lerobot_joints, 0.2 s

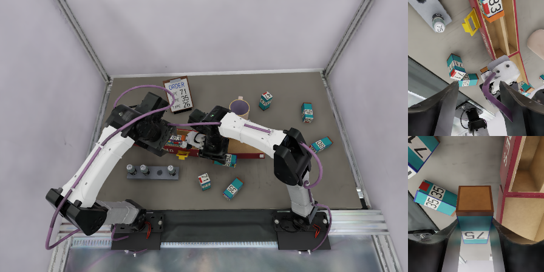R joints 54 116 102 -75 -2 -26, 221 -23 114, -5 4 -100, 98 -18 -6, 35. L joints -31 75 87 -83 -8 -92, 221 162 252, 34 -4 -94, 83 -46 32, 56. Camera -157 10 965, 49 4 -87, 0 -100 -5
{"right_j1.pos": 53.7, "right_j2.pos": 115.5, "right_j3.pos": 101.7, "right_j4.pos": -75.5, "right_j5.pos": -2.3, "right_j6.pos": -26.3, "right_grip.pos": 38, "left_j1.pos": -30.8, "left_j2.pos": 75.0, "left_j3.pos": 86.7, "left_j4.pos": -82.7, "left_j5.pos": -8.3, "left_j6.pos": -92.0, "left_grip.pos": 60}

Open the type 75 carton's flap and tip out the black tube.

{"right_j1.pos": 54.5, "right_j2.pos": 117.7, "right_j3.pos": 101.8, "right_j4.pos": -85.0, "right_j5.pos": 1.0, "right_j6.pos": -26.8, "right_grip.pos": 26, "left_j1.pos": -46.0, "left_j2.pos": 60.6, "left_j3.pos": 70.4, "left_j4.pos": -67.7, "left_j5.pos": -20.8, "left_j6.pos": -86.0, "left_grip.pos": 55}
